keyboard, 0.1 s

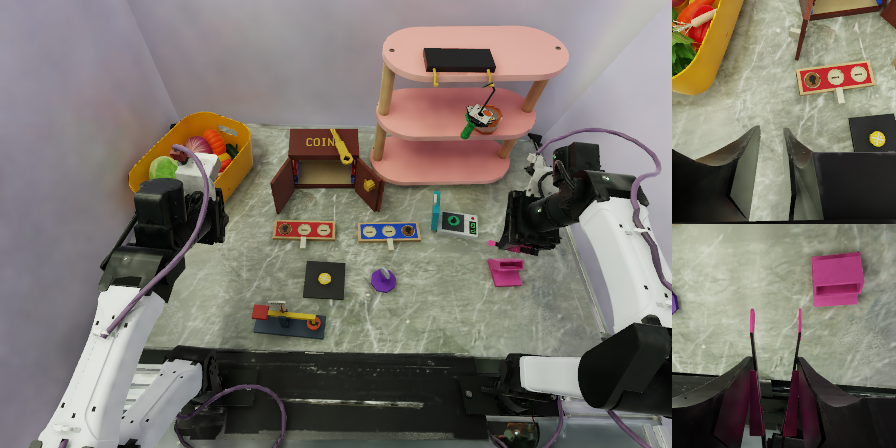R 361 663 393, -11 92 38, 99 14 -6, 36. L -223 613 421, 15 50 85, 98 -1 -17, 18. Camera 846, 1 83 55, 100 -1 0

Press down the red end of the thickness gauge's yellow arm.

R> a12 r4 w1 k3 e2 j2 x2 L> x1
